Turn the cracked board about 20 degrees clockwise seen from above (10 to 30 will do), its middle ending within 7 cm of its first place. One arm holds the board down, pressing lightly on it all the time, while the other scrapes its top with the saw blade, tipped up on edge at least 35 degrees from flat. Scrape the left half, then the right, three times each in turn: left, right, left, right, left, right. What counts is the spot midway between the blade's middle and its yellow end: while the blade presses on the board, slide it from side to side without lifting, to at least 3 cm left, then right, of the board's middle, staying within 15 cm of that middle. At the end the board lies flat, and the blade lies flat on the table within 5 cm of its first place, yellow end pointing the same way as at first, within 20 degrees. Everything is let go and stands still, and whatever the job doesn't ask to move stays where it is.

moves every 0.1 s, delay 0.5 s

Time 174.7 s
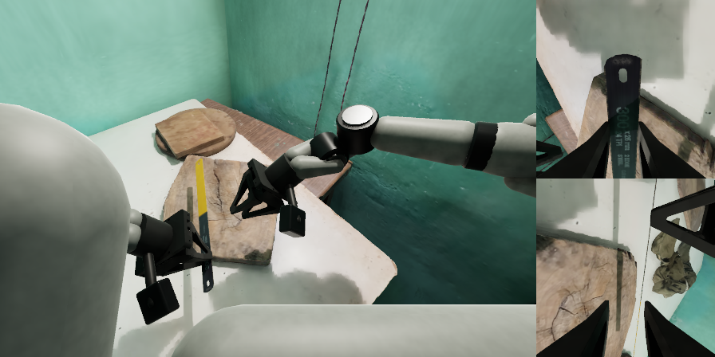C546 R485604323428567479436425481028e591547297 L475610305555582516421558480022e414513244

L500501502
L500501502
L500501502
hold
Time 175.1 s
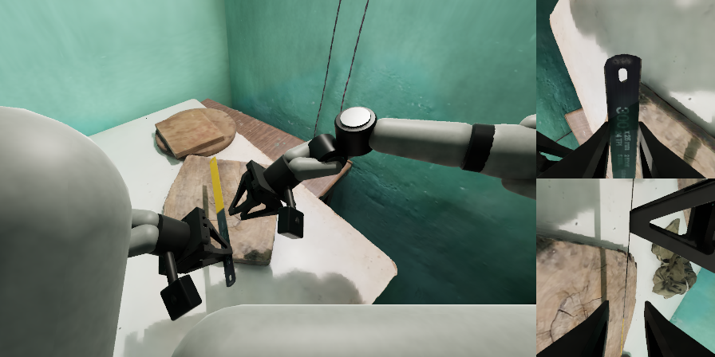C546 R485604323428567479436425481028e591548297 L482610306563576518427565480022e413517247

hold
hold
hold
R498502500500500500493
R496504499500500500493
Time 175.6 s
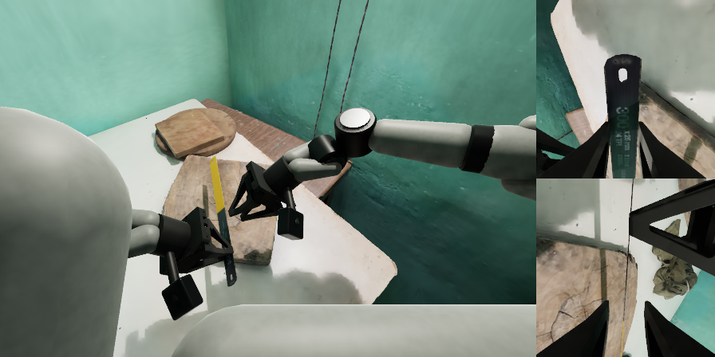C546 R485604322429567479436426481028e591548297 L483610307563575519428566480022e412518247

R494504498
R495503498
R496503498
R497503498
R496503498
R496502499
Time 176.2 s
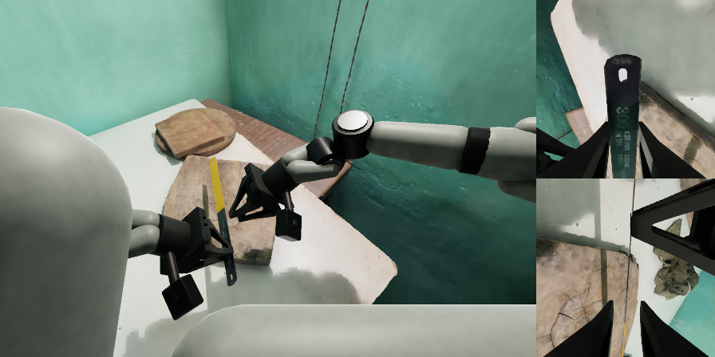C546 R484606322429567479436426481021e590549298 L483610307563575519428566480022e412518247

R496503499
R497503499
R497503499500500500494
R496502499500500500494
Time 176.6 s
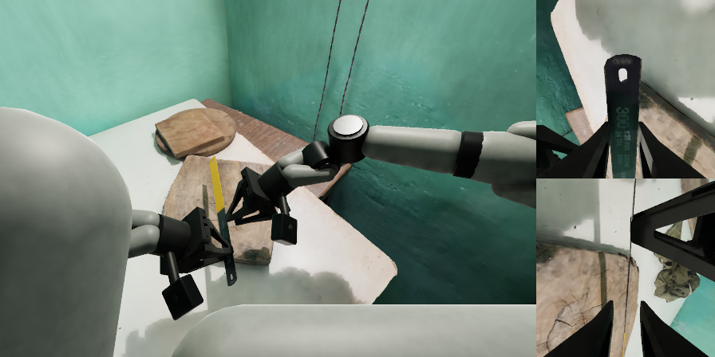C546 R482607322429567479436426481021e590550298 L483610307563575519428566480022e412518247

R496502499
R496502499
R497502499
R498501499500500500484
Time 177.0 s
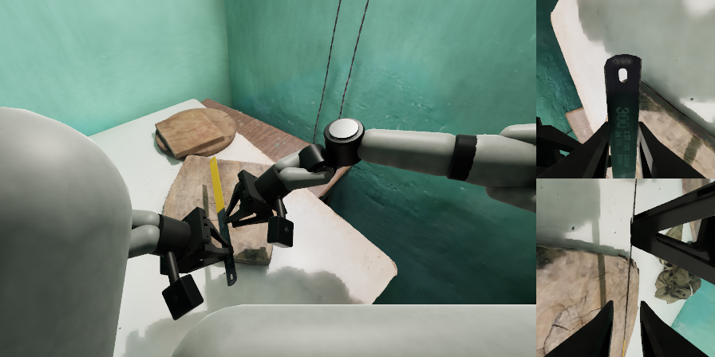C546 R481609321429567479436426481020e589551298 L483610307563575519428566480022e412518247

R500500499500500500484
hold
hold
hold
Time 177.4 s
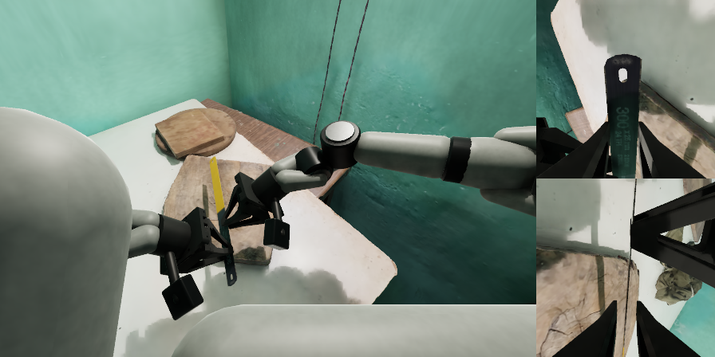C546 R479610321429567479436426481015e588552299 L483610307563575519428566480022e412518247

hold
hold
hold
hold
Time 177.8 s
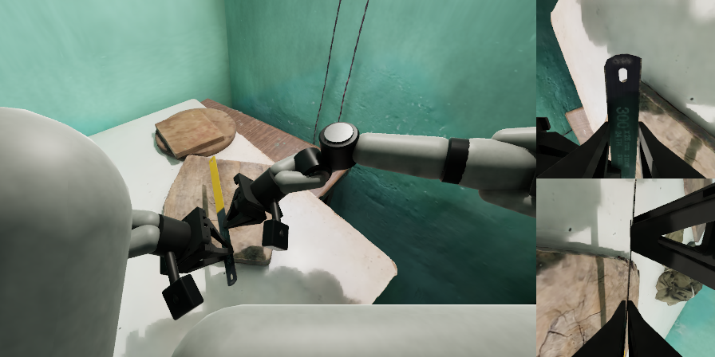C546 R479610321429567479436426481002e587553299 L483610307563575519428566480022e412518248

hold
L500499500500500500515
L500499500500500500515
L500499500500500500514
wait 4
L490489497
L481477494
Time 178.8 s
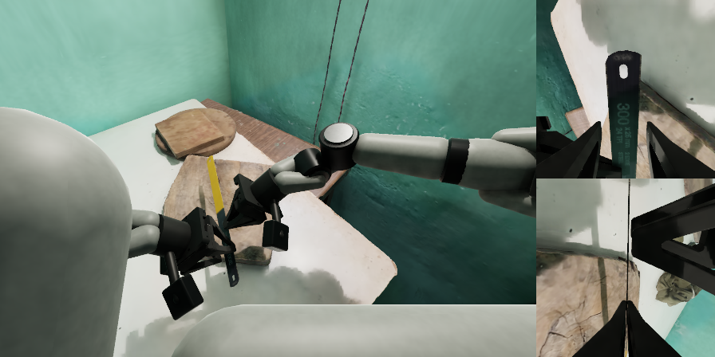C546 R479610321429567479436426481001e587553299 L483610307563575519428566480035e413517247

R501502500 L477487505500499502483
R501505501501500499499 L481501517500499503483
R503509500501499498499 L479515529498500505486
R504512500500499497499 L476521534497501506500
R505515500500499497499 L472523540498500507494
R504514498500498497499 L474523538497500507500
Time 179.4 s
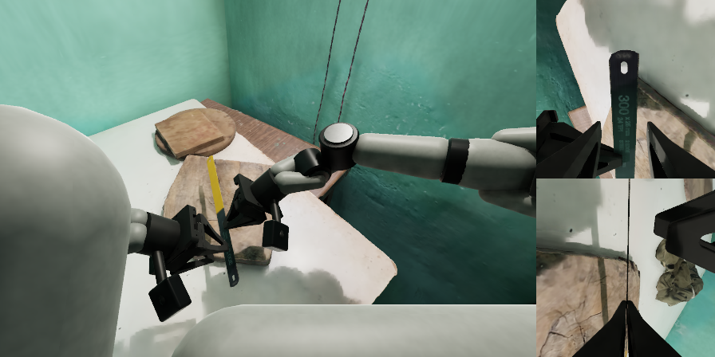C546 R479610321429567479436426481002e587553299 L479606306564575519428566480032e413515246

R504514499500498497499 L475523538496500507500
R504514499500498497499 L475523539497501506500
R503514498500498497499 L475523539497501506500
R503514498500498498499 L475524538497501507500
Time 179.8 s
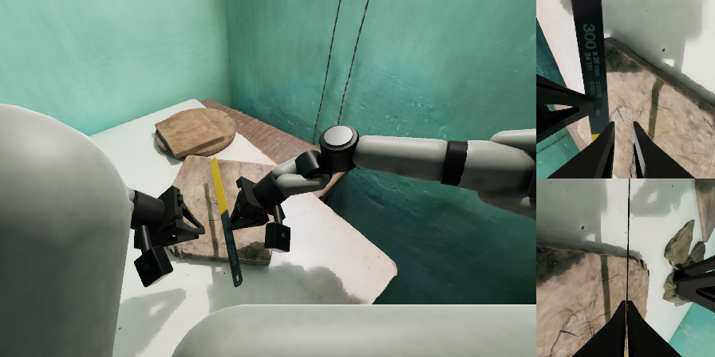C546 R481614322431569480434428480002e587553299 L467610319557580519423561479013e412520251

R503511498500498498499 L481520531498501506490
R502509498 L487516524498501504490
R500509498 L495514510
R499510498 L499514503
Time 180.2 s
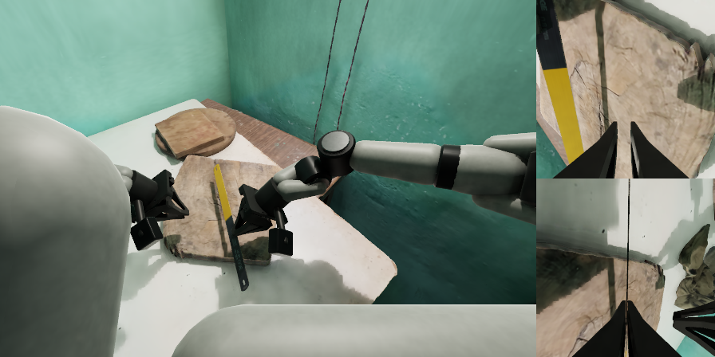C546 R483620322434572479431431478002e586555299 L455619335550585517418552476010e411532262

R499508498 L501511498
R498505498 L501509499
R498503498 L500505500
R499504498 L500504501
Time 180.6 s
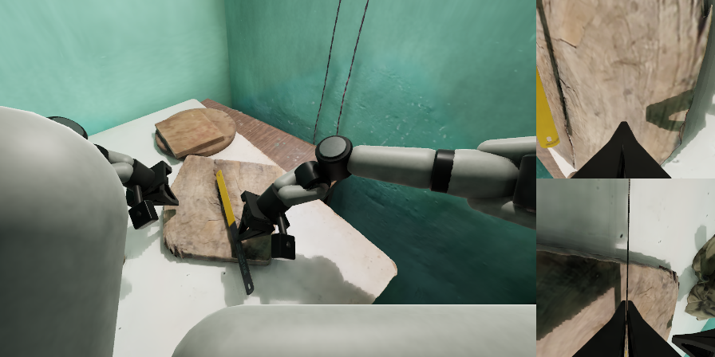C546 R484625322437575479429434477002e585556299 L447625347544589515415546475000e414542271

R500505498 L500505500
R500507498 L500505501
R501506499 L500505500
R502506498 L500505499
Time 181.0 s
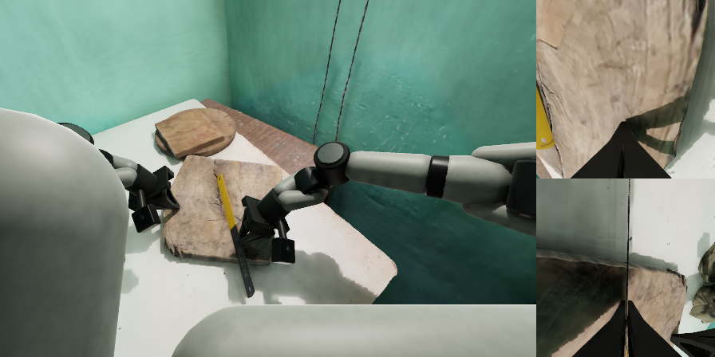C546 R484628322437575479429433477002e584558299 L447629347543589513414545475000e415545272

R503506498 L500505499
R503506498 L500504499
R503506498 L500504499
R503506498 L500503499
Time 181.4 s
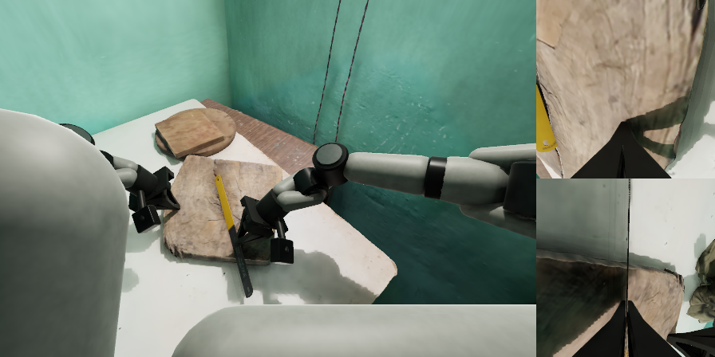C546 R483628322436573479430432476002e584559299 L447630347543589513414545475000e415546272

R503506498 L500503499
R503506498 L500503499
R503506498 L500503499
R503506498 L500503499
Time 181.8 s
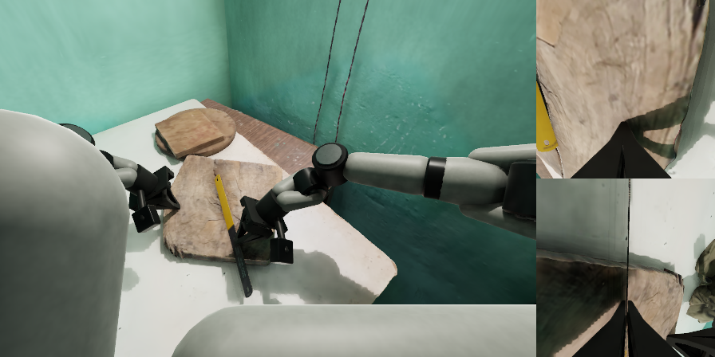C546 R483628322435573479431432476002e583559299 L447630348544589513415546475000e415546273

R503506498 L500503499
R503506498 L500503499
R503506498 L500503499
R503506498 L500503499
R503504498 L500504499
R503503498 L500504499
R502504498500496498499 L500504499
R501504498500493498499 L500504499
R502504499500489498499 L500504499
R502504500500486499499 L500504499
R502504500501485498499 L500504499
R502504501501485498499 L500504499
R502504501501485498499 L500504499
R502504502500486498499 L500504499
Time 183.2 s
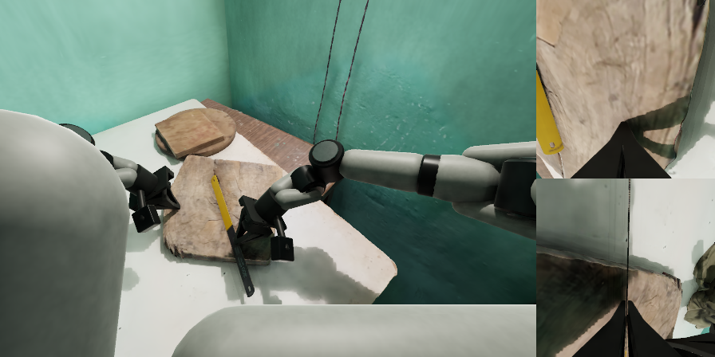C546 R483628322437573474432432472002e580559300 L447630348544589514415546475000e415546273

R502504501500489498499 L500504499
R502504501500491499499 L500504499
R503504500500499499499 L500504499
R503504500500507498499 L500504499
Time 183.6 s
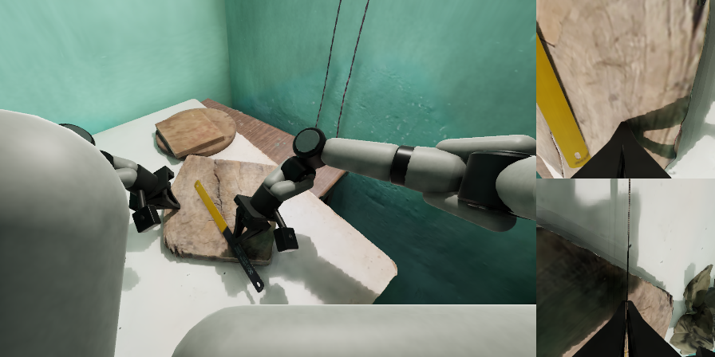C546 R482628322444573462440432458002e571560304 L447630348544589514415546475000e415546273

R506506500501513498499e522489497 L500504499
R508504501501515498499e527488495 L499504499
R511504503501516497499 L500504499
R510504503501517497499 L500504499
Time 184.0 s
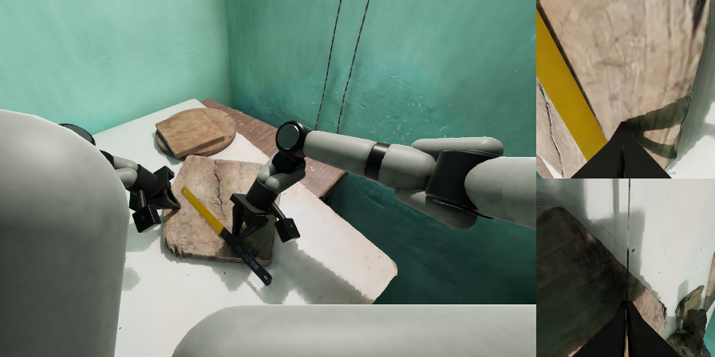C546 R482628322450573454446432450002e565562305 L447630348544589514415546475000e415546273

R509504501501517497499 L500504499
R509504501501517497499 L499504499
R508504500500517497499 L500504499
R507504500500517498499 L500504499
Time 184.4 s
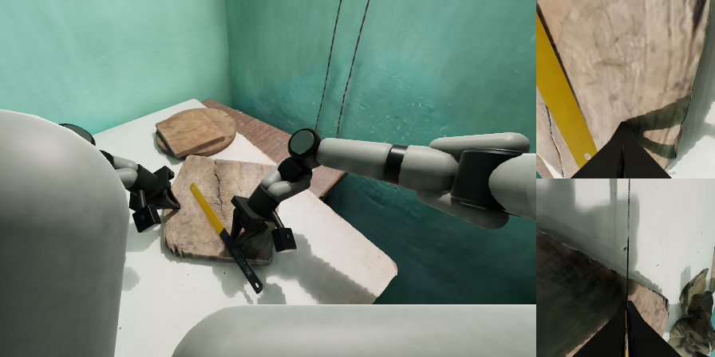C546 R481628321442572462439431461001e572560304 L447630348544589514415546475000e415546273

R506504499500517498499 L500504499
R506504498499517498499 L500504499
R505504497499517498499 L500504499
R505504496499517499499 L500504499
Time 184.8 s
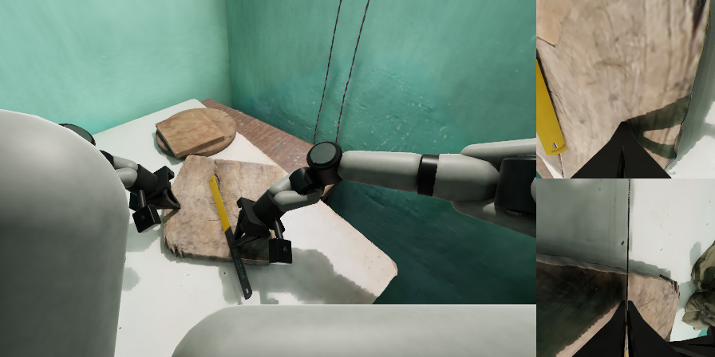C546 R482628321436573477431432476002e582558300 L447630348544589514415546475000e415546273

R505504496498514499499 L500504499
R504504496498510499499 L499504499
R504504497499501498499 L499504499
R504504498499494498499 L500504499
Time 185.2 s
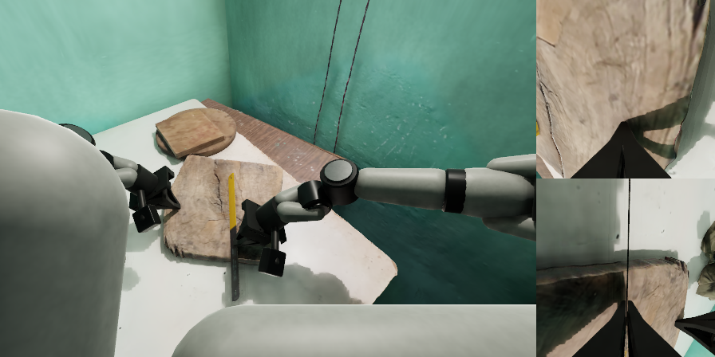C546 R482628321432573494427432493002e590559295 L447630348544589514415546475000e415546273

R504504500499488498499 L500504499
R504504501499485498499 L500504499
R503504501499484498499 L500504499
R503504501500484498499 L500504499
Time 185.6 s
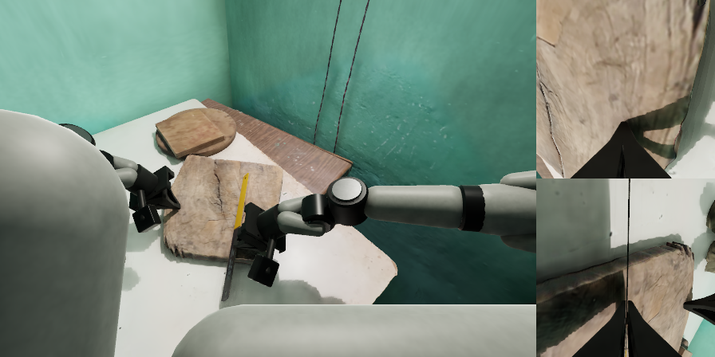C546 R483628321432573505427431504002e593560292 L447630348544589514415546475000e415546273

R503504502500483498499 L500504499
R504504503500483498499 L500504499
R503504503501484498499 L500504499
R503504503501484498499 L500504499
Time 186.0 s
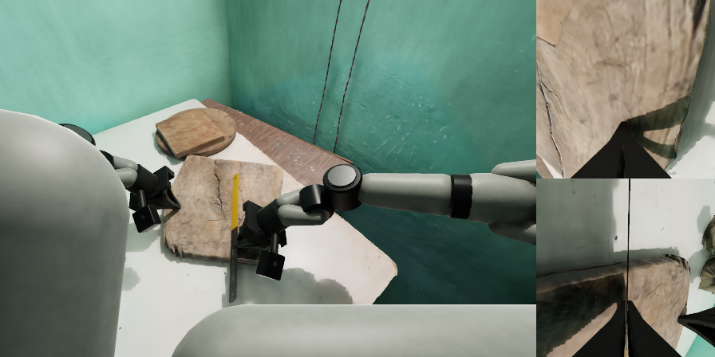C546 R482628321432573493427432493002e590559295 L447630348544589514415546475000e415546273

R504504504501483498499 L500504499
R504504504501483498499 L500504499
R503504504502484498499 L500504499
R502504503501484498499 L500504499
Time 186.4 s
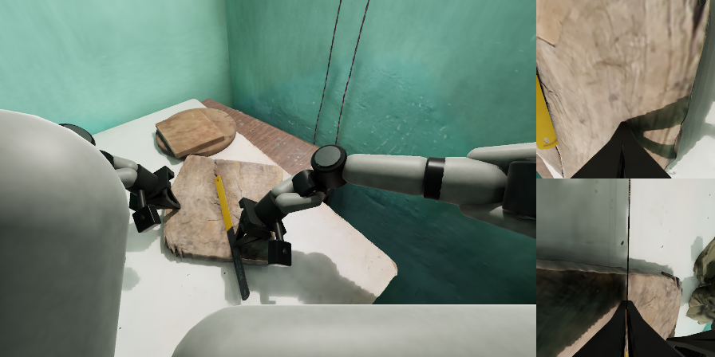C546 R482628321436573476431431476001e582559300 L447630348544589514415546475000e415546273

R501504502500487498499 L500504499
R501504501500490498499 L500504499
R502504501501495498499 L500504499
R502504501 L500504499
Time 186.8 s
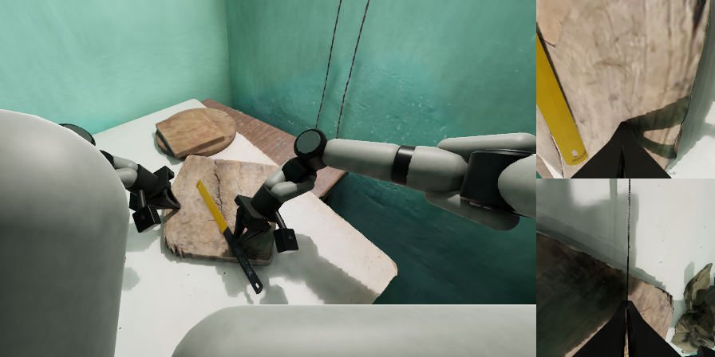C546 R482628322443573462439431460002e572560304 L447630348544589514415546475000e415546273

R504504500 L500504499
R504504500 L500504499
R504504500 L499504499
R504504500 L500504499
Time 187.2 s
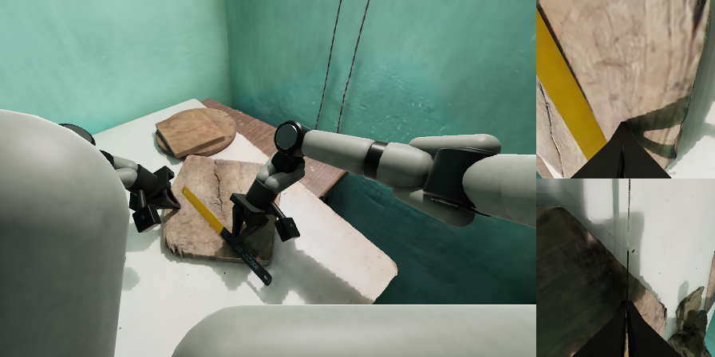C546 R482628322451573453447432449002e563561306 L447630348544589514415546475000e415546273

R504504500 L500504499
R503504500 L499504499
R503504500 L500504499
R504504500 L500504499
R504504500 L500504499
R503504500 L499504499
R504504500 L500504499
R504504500500504499499 L500504499
R504504500500508499499 L500504499
R505504500501512498499 L500504499
R507504500501515498499 L500504499
R508504500501516498499 L500504499
R508504500500517498499 L500504499
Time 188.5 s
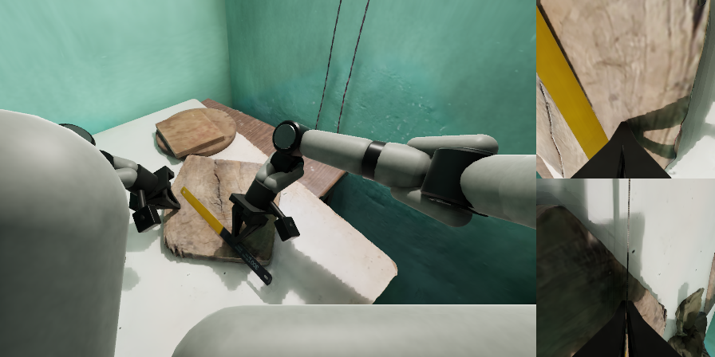C546 R482628322451573453446432450002e563561305 L447630348544589514415546475000e415546273

R508504500500517498499 L500504499
R508504500500517498499 L499504499
R507504499500517498499 L499505499
R506504498500517498499 L500504499
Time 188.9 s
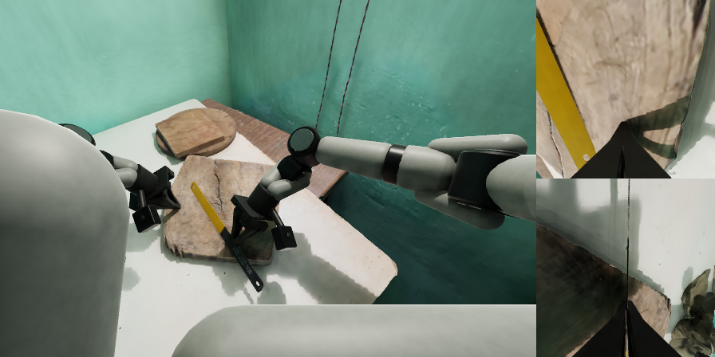C546 R481628322443573462439432460001e571560304 L447630348544589514415546475000e415546273

R506504498499517499499 L500504499
R505503497499517499499 L500504499
R505504497499517499499 L499504499
R504504496499517499499 L500504499
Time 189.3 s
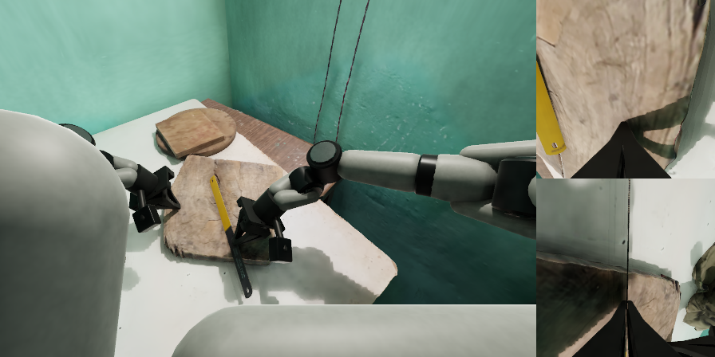C546 R482628322436573477431432476001e582559300 L447630348544589514415546475000e415546273

R504503496498514499499 L500504499
R504504496498510499499e507499494 L500504499
R504504497498501499499 L500504499
R504504498499494499499 L500504499
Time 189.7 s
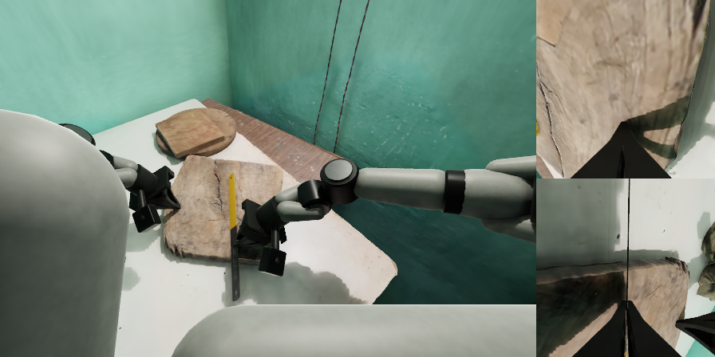C546 R482628322432573493427432493001e590559295 L447630348544589514415546475000e415546273

R504504500499488499499 L500504498
R503503501499485499499 L500504499
R503503501499484498499 L500504499
R503503502500484498499 L500504499
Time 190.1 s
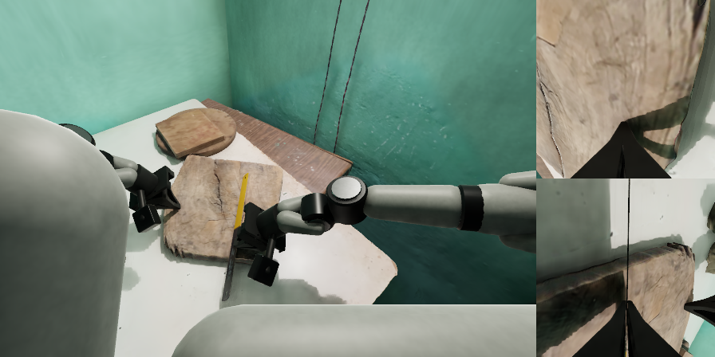C546 R482628321432573504427432504001e593560292 L447630348544589514415546475000e415546273

R503503502501483499499 L500504499
R503503503501483499499 L500504499
R502503503501484498499 L500504499
R502503504501484498499 L500505498
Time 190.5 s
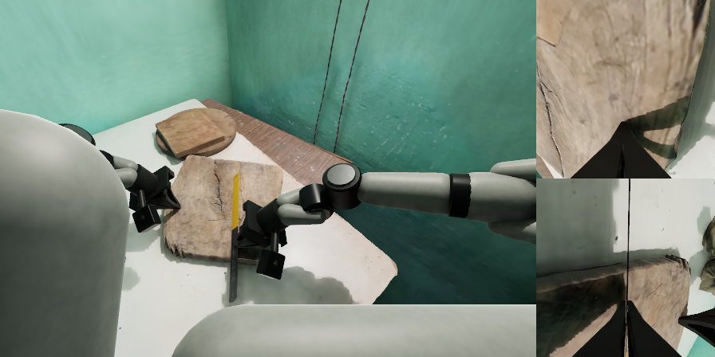C546 R483628321432573492427432493002e590559295 L447630348544589514415546475000e415546273

R502504504501483499499 L500504499
R503504504501483498499 L500504499
R502504504501484498499 L500504499
R502504504501484498499 L500504499
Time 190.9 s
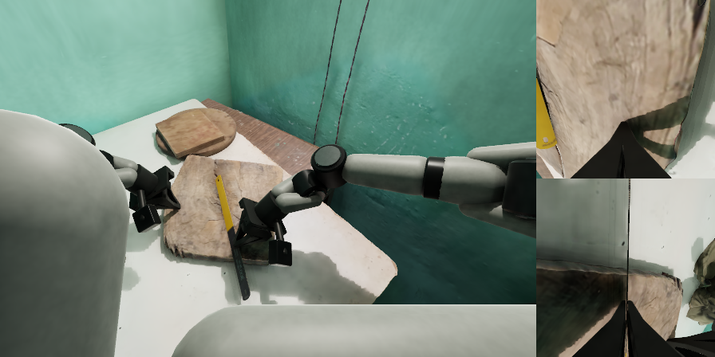C546 R482628321436573476431432476002e582559300 L447630348544589514415546475000e415546273

R501504503501487499499 L500505498
R501504501501490499499 L500504499
R502504500500499499499 L500504499
R503504500500506499499 L500504499
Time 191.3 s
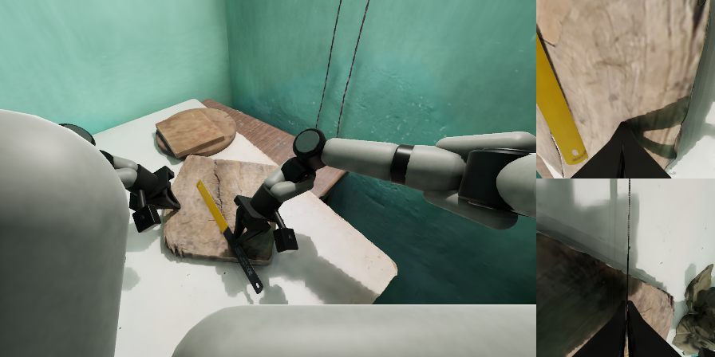C546 R482628322444573461439432460002e571559304 L447630348544589514415546475000e415546273

R505505500500513498499 L500504499
R506504500501516498499e527489495 L499504499
R508504501501516498499e529489494 L500504499
R510503502501516497499 L500504499
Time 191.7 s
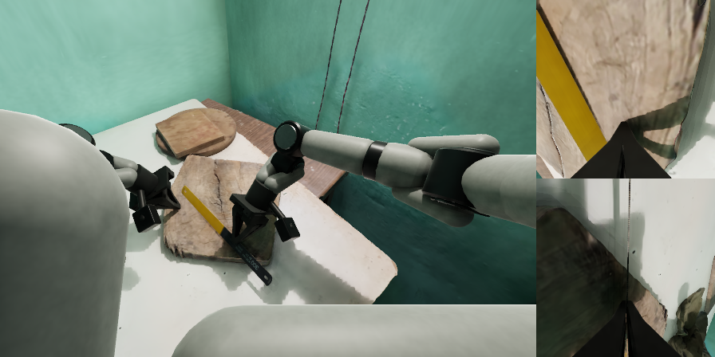C546 R482628322451574453446432450001e563561305 L447630348544589514415546475000e415546273

R509504502501517497499 L500505498
R508504501500517498499 L500504499
R508504500500517498499 L500504499
R507503500500517498499 L500504498
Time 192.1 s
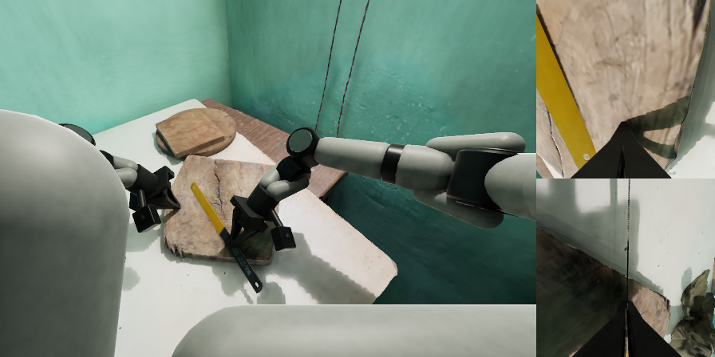C546 R481628321443573461439431461002e570560304 L447630348544589514415546475000e415546273

R506503499500517499499 L500504499
R505504498499517499499 L500504499
R505504497499517499499 L500504499
R504503497499517499499 L500504499
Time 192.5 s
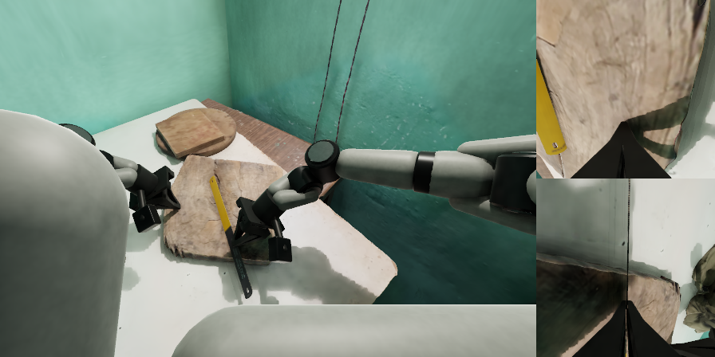C546 R482628321436573476431432476001e581558300 L447630348544589514415546475000e415546273

R504503496498514499499 L500504499
R503503496498511499499 L500504499
R503504497499506499499 L500504499
R503504497 L499504499
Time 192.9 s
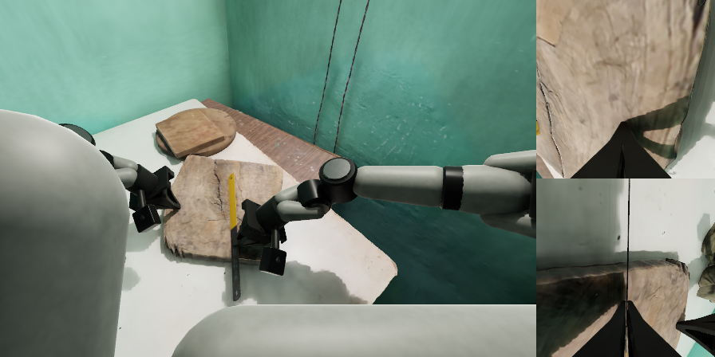C546 R482628321433573492427432493002e589558296 L447630348544589514415546475000e415546273

R503504497 L499504499
R503503497 L500504499
R503503497 L500504498
R503503498 L500504499
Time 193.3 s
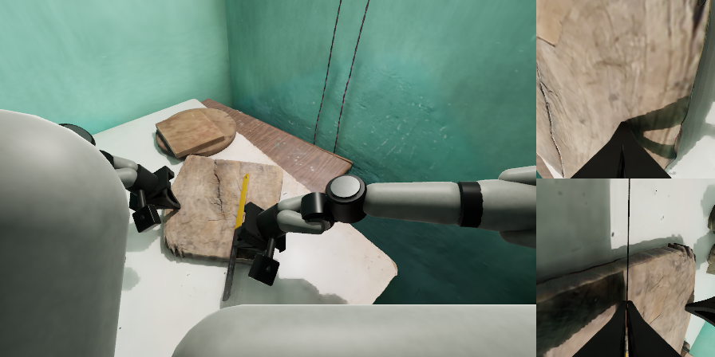C546 R483628321432573504427432505001e593559292 L447630348544589514415546475000e415546273

R503503497 L500504499
R503503498 L500504499
R503503498 L500504499
R503503498 L500504498
R503503498 L500504499
R503503498 L499504499
R503503498 L500504499
R503494498 L500495499
R503485498 L500486499
R501480499500495501499 L508474479501500498514
R497477503501491503499 L519463461502500495510
R493473504502489505499 L516458454502499494518
R492472509503491506499 L514458456503498494510
R487471505502490507499 L517459455503499494516
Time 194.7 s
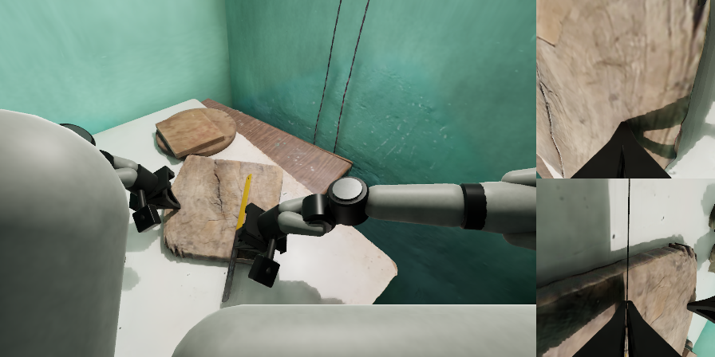C546 R484628320433574504426433507001e594558292 L448630348544589513415546475000e415545272

R487472504502489507499 L519459454502499494511
R486471506502489507499 L520460456503498494516
R485471505502489507499 L522461456503498493512
R484474504502491507499 L526478467503499494513
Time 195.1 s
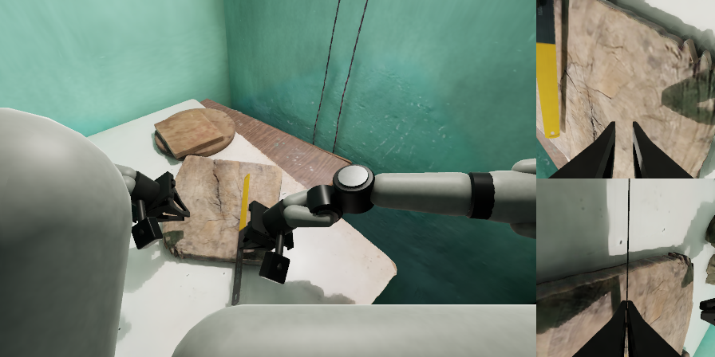C546 R486624319434575495425434500001e594555293 L457619332551585514418553477016e412532261

R485476503502492506499 L526494480503499496508
R488480503501494505499 L522504492502500497507
R489481504501496505499 L518507497
R491485504501497504499 L507504502
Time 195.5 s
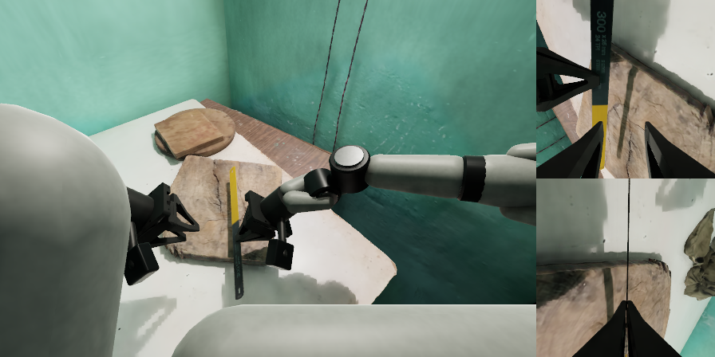C546 R484619319432572486429430489001e592553295 L467605312560579516424562478035e413515247

R492486503501498504499 L503500501
R492486503502499504499
R492486503502499504499
R493486502501499504499
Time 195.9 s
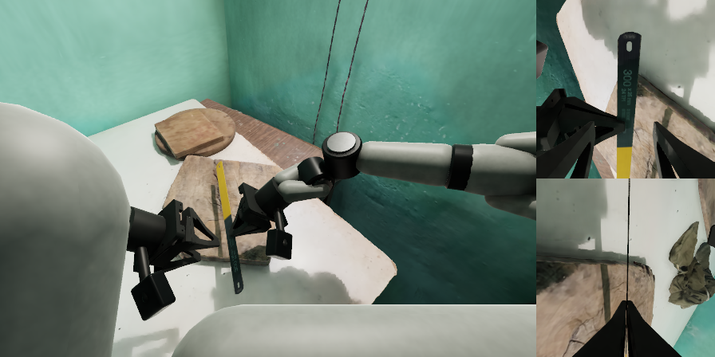C546 R482615319431570480432428483001e589553298 L477603305563575519428566479046e415510242

R493486502501500504499
R495490502
R496494500
R498496501
